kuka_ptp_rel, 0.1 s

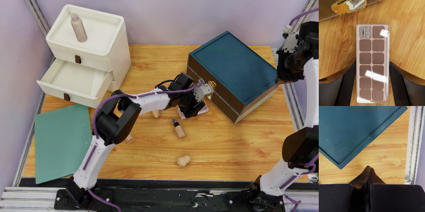R joints -11 97 108 -73 -4 -6, 363 -370 267, 48 -3 -88, -6 -100 0, 0. L joints -42 133 95 -9 19 20, 388 -108 19, 24 -67 -70, -94 -34 0, 53. Camera -155 30 960, 51 1 -86, 2 -100 0

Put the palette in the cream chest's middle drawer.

L: PTP_REL {A1 -0.03, A2 -1.28, A3 0.72, A4 -1.79, A5 -0.11, A6 0.02}
L: GRIP(46.2)
